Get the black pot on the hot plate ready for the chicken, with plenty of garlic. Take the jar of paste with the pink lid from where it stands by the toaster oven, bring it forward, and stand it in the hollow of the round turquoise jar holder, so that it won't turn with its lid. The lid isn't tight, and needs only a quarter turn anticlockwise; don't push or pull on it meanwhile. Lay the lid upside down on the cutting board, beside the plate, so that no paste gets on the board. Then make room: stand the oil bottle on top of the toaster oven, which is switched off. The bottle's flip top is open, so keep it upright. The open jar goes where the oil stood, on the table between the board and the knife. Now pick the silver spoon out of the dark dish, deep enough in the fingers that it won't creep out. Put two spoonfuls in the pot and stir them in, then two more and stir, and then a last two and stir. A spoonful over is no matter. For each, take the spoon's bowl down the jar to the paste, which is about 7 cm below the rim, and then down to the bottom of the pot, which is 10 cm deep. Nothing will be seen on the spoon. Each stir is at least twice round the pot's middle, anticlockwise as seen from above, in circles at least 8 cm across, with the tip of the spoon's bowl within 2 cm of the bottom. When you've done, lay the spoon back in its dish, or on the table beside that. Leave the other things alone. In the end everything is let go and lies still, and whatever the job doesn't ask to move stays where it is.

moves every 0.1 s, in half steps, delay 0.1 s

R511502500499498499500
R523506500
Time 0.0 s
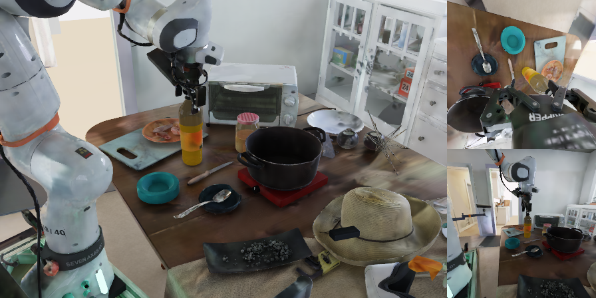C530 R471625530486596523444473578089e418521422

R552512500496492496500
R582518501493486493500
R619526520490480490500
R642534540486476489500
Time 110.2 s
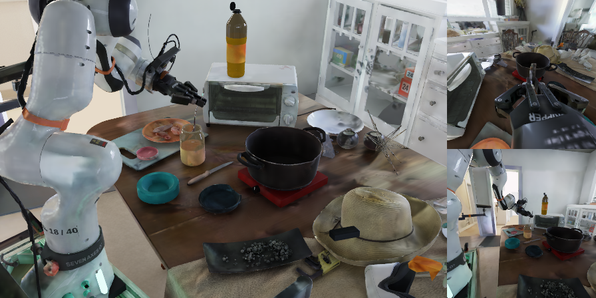C530 R485628555589535471469502405015e426541473

R563334455500502494490
R599360434500502494490
R627392417498502493490
R649440405498500493490
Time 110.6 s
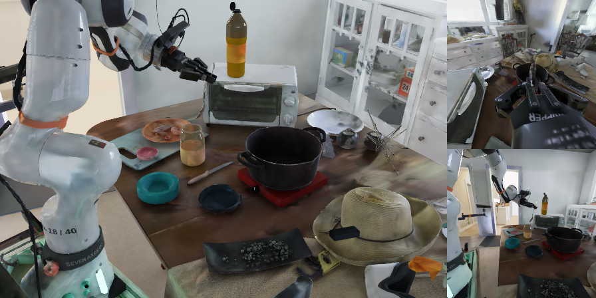C530 R501606549588535469466502406015e428534463

R662472401498496493490
R662490401498494493490
R659494401498494493490
R654492404499494496490
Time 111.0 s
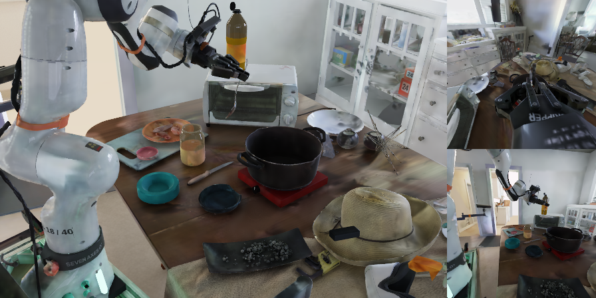C530 R527605537588534468465502406015e433531456

R649490405499494496490
R634522415499494496490
R617554424499494496490
R571602449499494496490
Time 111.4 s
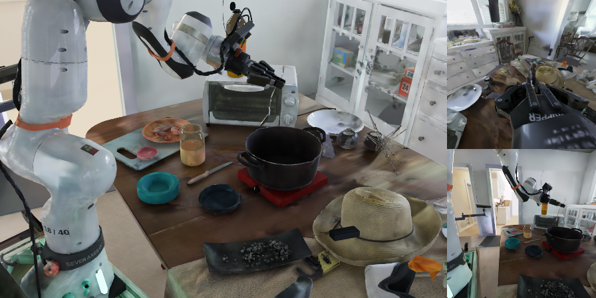C530 R547607525588535468466502406015e437531454

R533638474500494494490
R506646494501496493490
R496638501501496493490
R497600503501496493490
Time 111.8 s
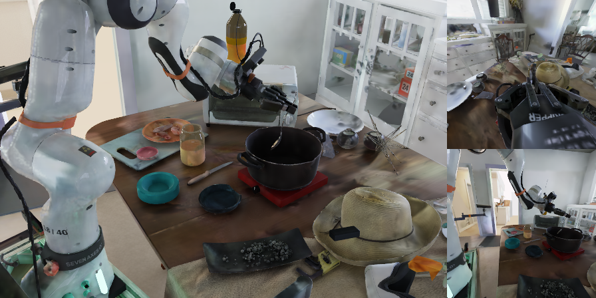C530 R552628522588535469466500406015e443535458

R499568504504496493490
R500532506504496493490
R502510507504496493490
R503484508504496493490
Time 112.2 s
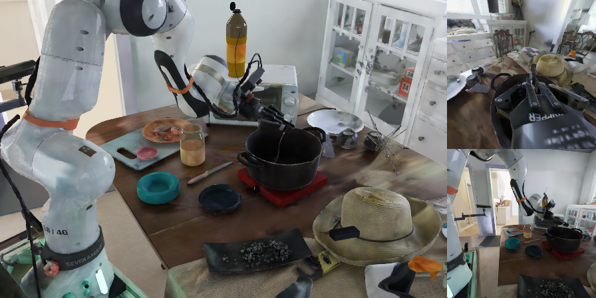C530 R551638521588535469466500406015e445538462

R503468508504496493490
R504436507503496491490
R501410504503496491490
R497368500501496493490
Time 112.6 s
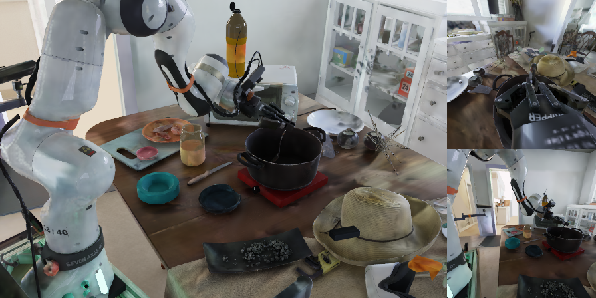C530 R552635523589535470467502406015e444537461

R494336494
R460328504
R428336514
R380384535
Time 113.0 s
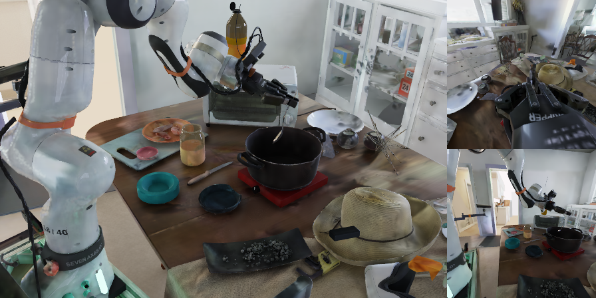C530 R551612526590534472469503405015e439532455

R345432551
R329470560
R327490561496504496490
R334494560496504496490
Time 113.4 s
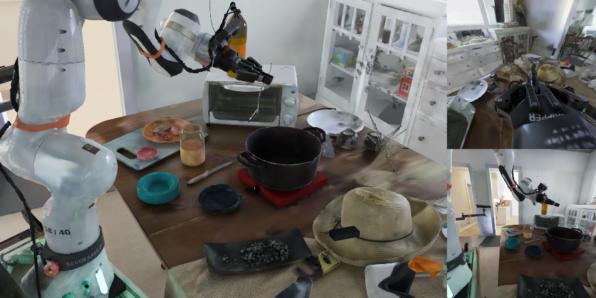C530 R527605537590535473470502405015e432529453

R341492561500506494490
R349500565501506493490
R351510568501508493490
R371548559501508493490
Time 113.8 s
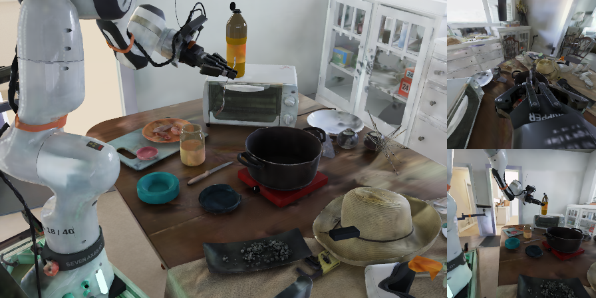C530 R503605547590535474471501404015e427531458

R389582549501508493490
R423610531501508493490
R447622518501510490490
R465608511501510490490
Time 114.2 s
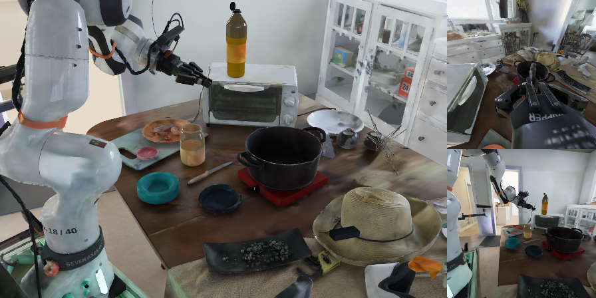C530 R487623554589536473471500404015e425537469

R472592506501508490490
R477562500504508490490
R477538495504506490490
R483514492504506490490
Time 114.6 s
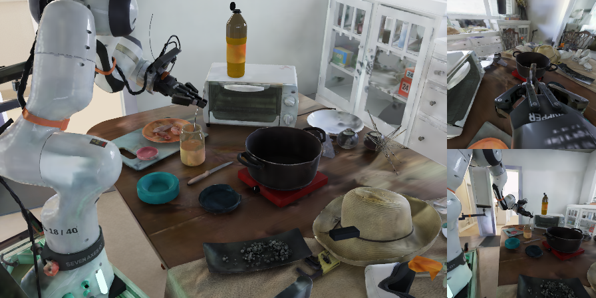C530 R484636555589536472470500405015e426543475

R486500492504504490490
R489490492504504490490
R491488492503504491490
R491488492503504491490
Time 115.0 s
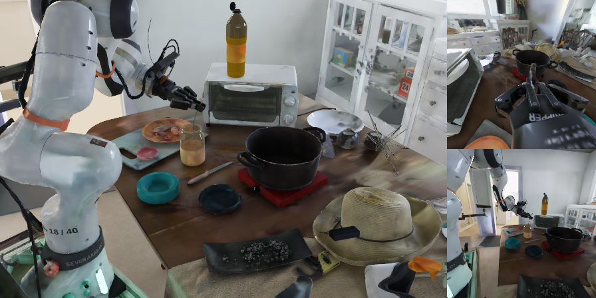C530 R484636555589536472470500405015e425543476

R491488492503504491490
R493490493503504491490
R497492494501502493490
R501496496
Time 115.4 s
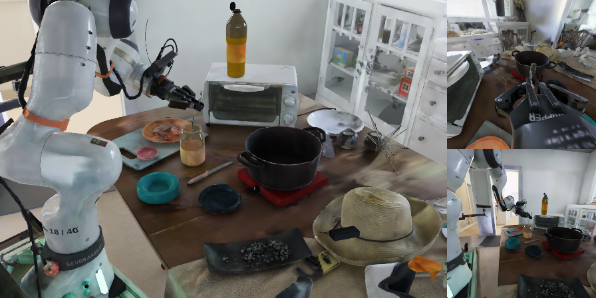C530 R482635554590533471468503405015e425544476

R506498497
R507500498
R506500500
hold
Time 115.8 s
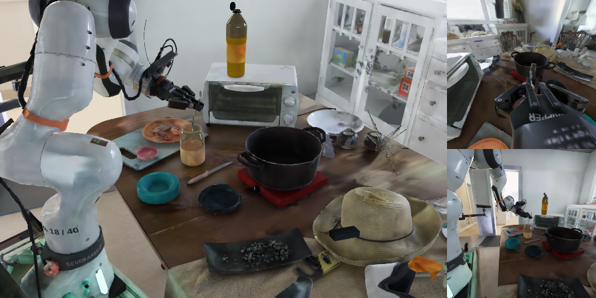C530 R483635554590533470468503405015e424544476

hold
hold
hold
hold
hold
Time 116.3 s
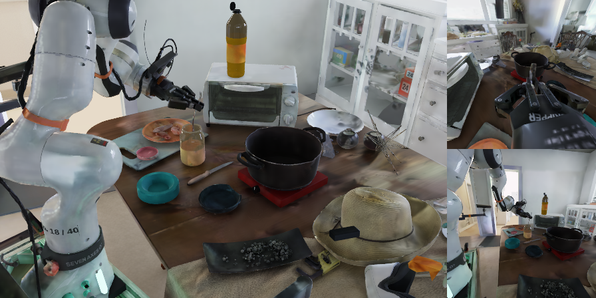C530 R483635554590532470468503405015e424543476

hold
R503492500
R504486499
R510466496
R515446493
R525408488
R532378484
R549354475
R564344465
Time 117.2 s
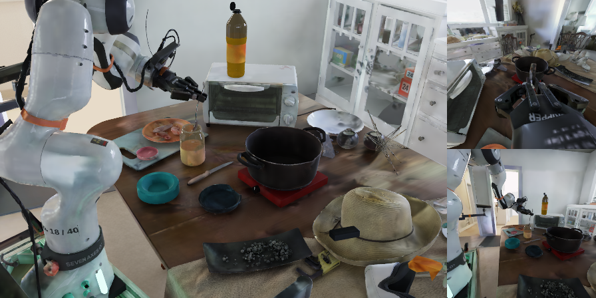C530 R488619554590532470467505406015e425538470

R598370444
R627400425
R648446412496496504490
R661480408496494504490
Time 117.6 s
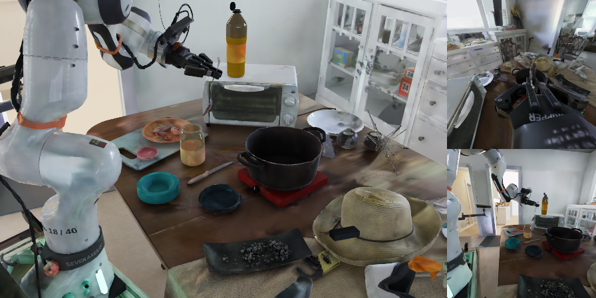C530 R503604547590531468465505406015e427533462

R661498408496494504490
R657504409497492503490
R652504414499492504490
R650502414499492504490
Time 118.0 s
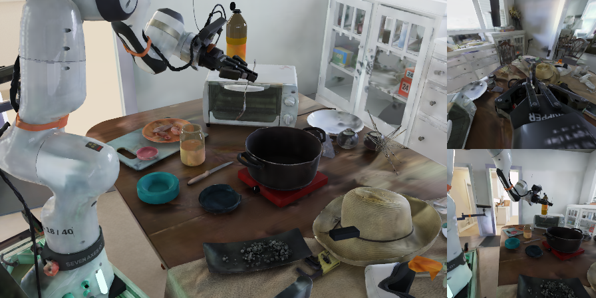C530 R530604534589531468465504407015e432530455

R636528422499492504490
R623556430499492504490
R577602455499492504490
R538640478500494506490
